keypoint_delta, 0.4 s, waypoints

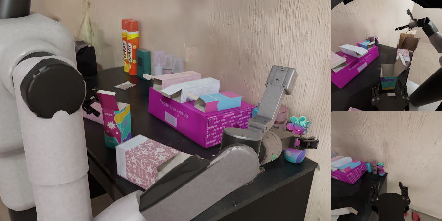R 272 345 642, 62 28 73, 76 1 -65, 70. L -204 440 998, 79 50 -34, -39 0 -92, 70. Camera 559, 0 41 91, 100 0 0

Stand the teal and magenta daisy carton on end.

L532519486499501499500501499
